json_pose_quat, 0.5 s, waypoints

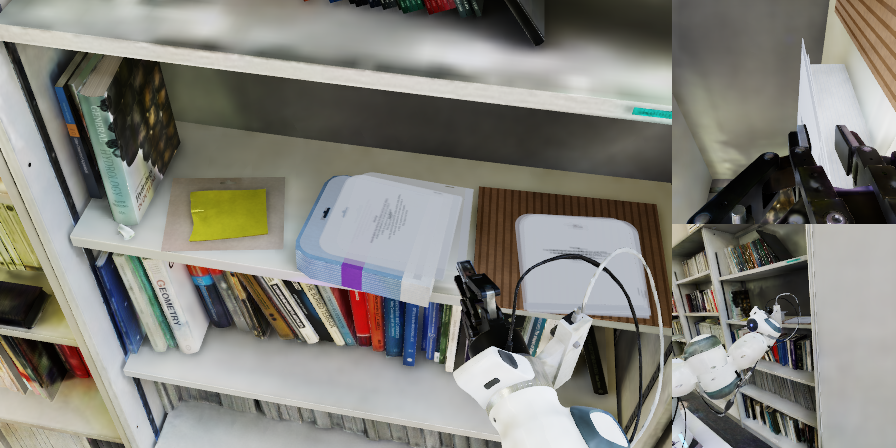R 700 -114 497, 95 30 -1, -1 -1 -100, 22. Camera -5 -4 1354, 68 7 -73, 9 -100 -1
{"arm": {"position": [0.700, -0.114, 0.497], "rotation": [0.569, -0.574, 0.417, -0.417], "gripper": 0.022}}

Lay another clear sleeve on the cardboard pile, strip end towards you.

{"arm": {"position": [0.706, -0.113, 0.496], "rotation": [0.571, -0.573, 0.417, -0.415], "gripper": 0.021}}
